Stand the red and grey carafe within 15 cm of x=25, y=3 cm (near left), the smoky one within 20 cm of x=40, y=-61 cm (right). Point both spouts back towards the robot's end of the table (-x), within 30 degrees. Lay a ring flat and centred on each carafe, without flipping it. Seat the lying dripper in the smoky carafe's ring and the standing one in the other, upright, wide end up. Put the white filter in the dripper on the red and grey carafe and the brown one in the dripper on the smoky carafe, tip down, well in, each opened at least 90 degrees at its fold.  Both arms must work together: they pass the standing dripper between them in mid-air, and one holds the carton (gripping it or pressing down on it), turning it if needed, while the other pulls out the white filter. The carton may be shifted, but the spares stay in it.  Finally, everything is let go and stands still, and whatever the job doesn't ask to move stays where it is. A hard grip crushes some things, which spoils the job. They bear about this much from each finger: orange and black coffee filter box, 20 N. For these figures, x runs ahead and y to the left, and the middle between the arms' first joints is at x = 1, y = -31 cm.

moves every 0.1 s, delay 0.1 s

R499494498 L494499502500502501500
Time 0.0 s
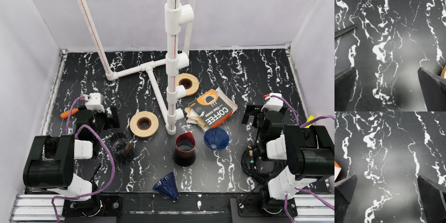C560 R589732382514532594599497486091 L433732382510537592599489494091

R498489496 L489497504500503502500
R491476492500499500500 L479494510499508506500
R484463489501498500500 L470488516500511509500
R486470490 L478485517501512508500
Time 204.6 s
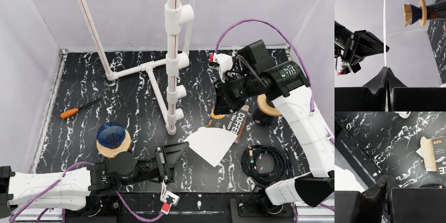C560 R531666344438575523564531570000 L512672317598500520497599515000

R497444459497510512500 L488471478512522489500
R498445458497510512500 L486471477513522489500
R499447456496509512500 L484472475513522490500
R501450455496509512500 L483473473513521490500
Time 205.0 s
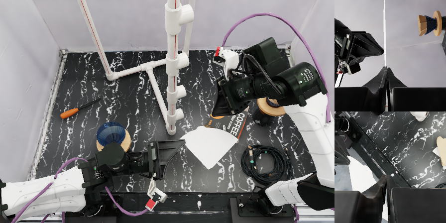C560 R528653335433570524565540565000 L509665316600493505506597523000

R502452454495509512500 L481473471514521490500
R503455452494509511500 L479472469514521491500
R505457451494510511500 L477472469515521491500
R506460452494510511500 L476472468515520492500
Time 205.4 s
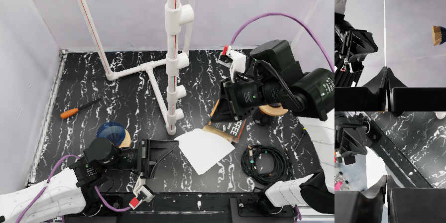C560 R524642323427564522562550561000 L503660312599488489515594529000

R509464452493510511500 L477472467515519492500
R510464453492510511500 L478471467515518492500
R511466454492511511500 L478470469515517492500
R509469455490510510500 L481472473513514493500
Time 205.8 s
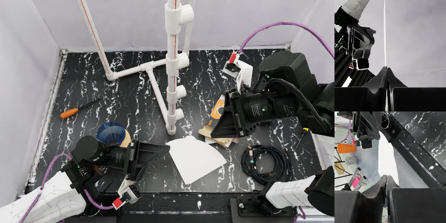C560 R523634308422560517558560556000 L497655306595485474524590536000

R508474457489510510500 L483474476511511494500
R507476463489511510500 L486477478509509494500
R508480477492512508500 L489481483507507495500
R506481486493513508500 L491484488505504496500
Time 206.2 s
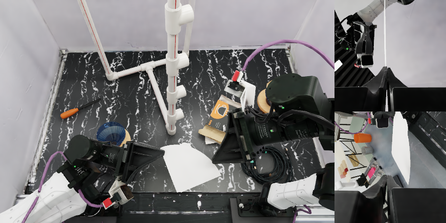C560 R522631294420559508554567551000 L495652302592485465529588539000

R503482493494514508500 L492486491504503496500
R501483493495512509500 L493486492504502496500
R501482493496510509500 L494487493504501496500
R501482499496511510500 L494488494504501496500
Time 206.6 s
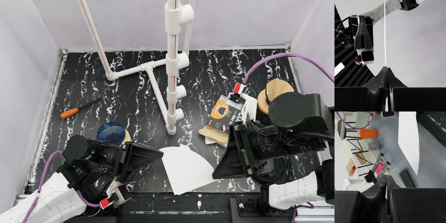C560 R521631286420560505556571543000 L494651301591485462530587539000

R502481503498510510500 L495489495503500496500
R501482503498509509500 L496492496502500497500
R501483503498508509500 L498496498
R500483501498507509500
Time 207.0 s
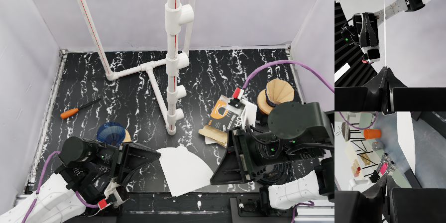C560 R520631284419559506556573539000 L492648299591483461533585542000

R499484501498507509500
R501484503499507509500
R503483507500507509500
R504482510501508509500
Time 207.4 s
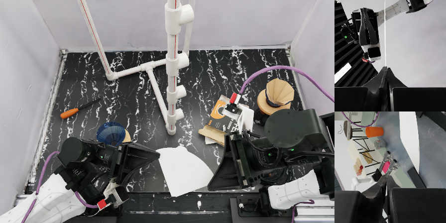C560 R518631282420559504556574538000 L492648299591483461534584542000

R506482510501507509500
R506482509501507509500
R506482509501506508500 L501501502
R506484508501505507500 L501501502
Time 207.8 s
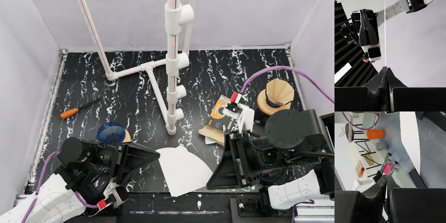C560 R518630283418557507555575536000 L492648299591483461534584542000

R505488505501504505500 L501501502
R502491503500502504500
R501495501
R500498500
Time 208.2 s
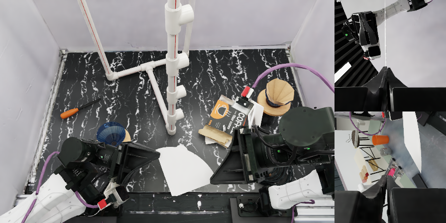C560 R520627284416553510553577535000 L492648299591483462533584542000

hold
hold
hold
hold
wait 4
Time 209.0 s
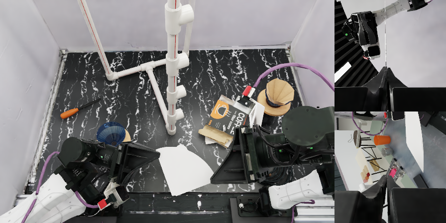C560 R520627284415552510552578535000 L492648299591483462533584542000

hold
hold
hold
hold
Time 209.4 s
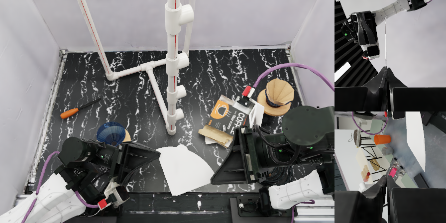C560 R520627284415552509552578535000 L492648299591483462533585541000

hold
R497505502
R494508504500498499500
R489516507499496499500
R484521509499493500500
R486523507500490502500
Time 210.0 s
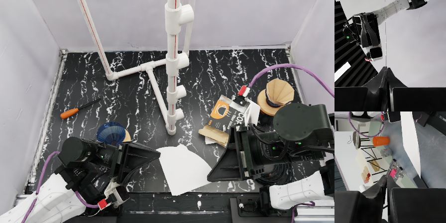C560 R517632287417555510555577532000 L492648299591483462533585541000

R490520504501488504500
R496512500503487510500
R502506498504486514500
R504502497506484520500
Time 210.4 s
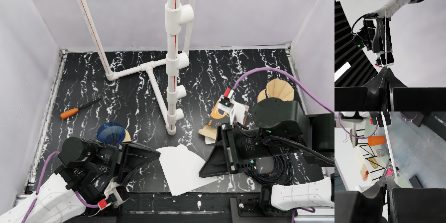C560 R516641291416554505552579533000 L492648299591483462533585541000

R503498497508482524500
R500498496509481525500
R498497495510480526500
R497494493510481522500
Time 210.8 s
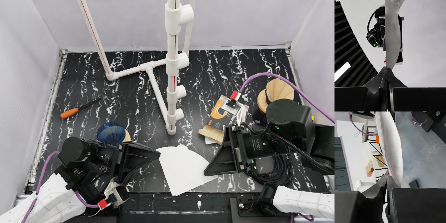C560 R519644293408539500535585539000 L492648299591483462533585541000

R497492493509484519500
R500488492507487513500
R505489493506490508500
R513489496504493505500
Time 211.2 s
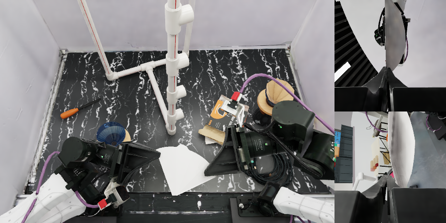C560 R519643292403523491516587547000 L492648299591483462533585541000

R519490497503494503500
R519491501504493506514
R518493501504490508509
R512496496503489507508
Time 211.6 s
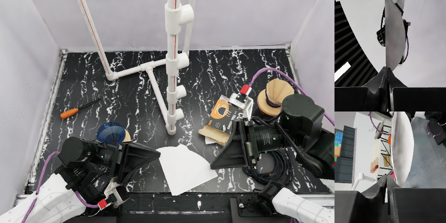C560 R523640296402518493512586550011 L492648299591483462533585542000

R505500497503488507510
R500502498503488507512
R498502501503489507509
R498501505503491507500
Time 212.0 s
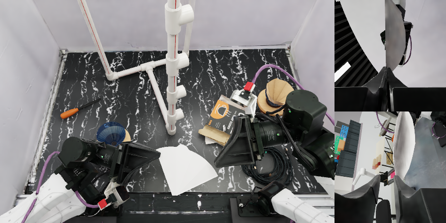C560 R524640297402513487504585552020 L492648299591483462533585542000

R498499504502492507500
R498500505501493507500
R498501506501494506500
R498499504501495505500
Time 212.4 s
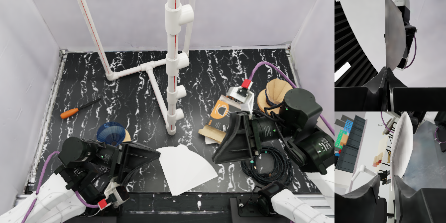C560 R523642300402506481495584554020 L492648299591483462533585542000

R499497501501496504500
R500498499500497502500
R500500499498498500500
R500501499497498499500
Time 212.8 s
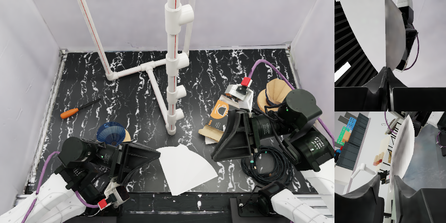C560 R523640300402502479490581557020 L492648299591483462533585542000

R500502500497499499500
R499503500497499499500
R499503501
R499503502
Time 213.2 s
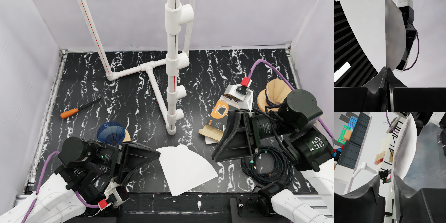C560 R523640300402502478489582556020 L492648299591483462533585542000

R499502501
hold
hold
R497502502498502497500
R495503503496504494500
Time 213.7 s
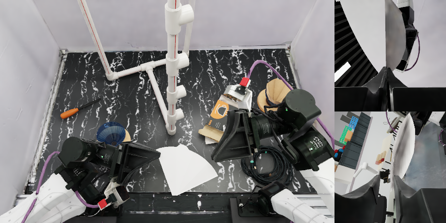C560 R523641300403503478490583555020 L492648299591483462533585542000

R489504502494505492500
R485501501496506492500
R488500500499505495500
R489499500501505497500
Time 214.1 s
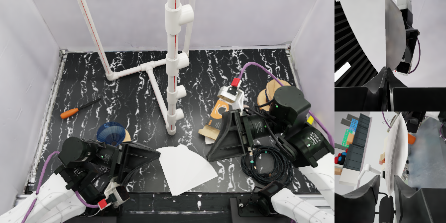C560 R519643300403508478497588547020 L492648299591483462533585542000

R491497501503505499500
R490495499504504500500
R490494498503503501500
R492493500503503501500
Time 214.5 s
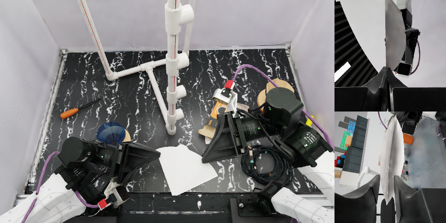C560 R516645300403511480500588547020 L492648299591483462533585542000

R492493501503503502500
R491492501504503502500
R493491500504502502500
R495491500504502503500
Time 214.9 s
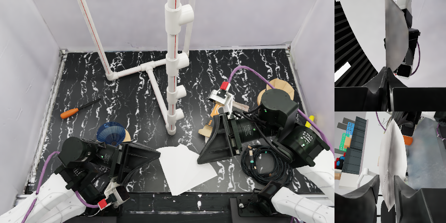C560 R514645300403512481502589546020 L492648299591483462533585542000

R498490501504502503500
R500489500504502503500
R500490500504501503500
R500490499504501503500
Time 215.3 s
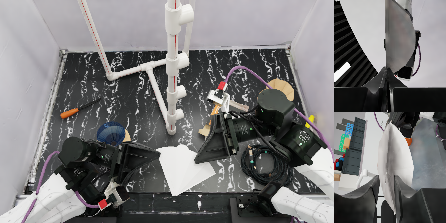C560 R513646301402512482503589546020 L492648299591483462533585542000

R500490499504501503500
R500491498503500503500
R501492498503500502500
R501495499
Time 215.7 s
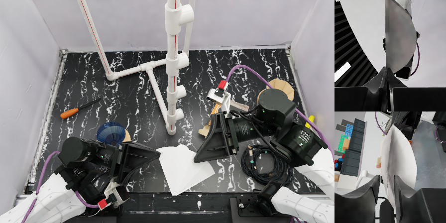C560 R513644301402511483501588548020 L492648299591483462533585542000

R501497499
hold
R501502500
R501503500
